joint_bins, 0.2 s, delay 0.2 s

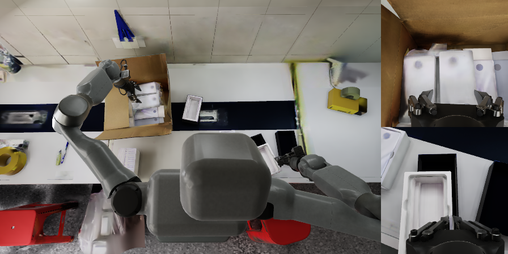R joints -28 -30 -57 124 75 -17 -7, 212 -455 118, 29 12 -95, 35 -94 -1, 8. L joints 140 49 -73 -59 -51 1 58, 578 310 157, 3 -34 -94, -100 -9 0, 80. Camera -14 20 1291, 33 0 -94, -1 -100 0

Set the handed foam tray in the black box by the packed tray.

111 144 160 109 139 108 113 0 128 128 128 128 128 128 128 230
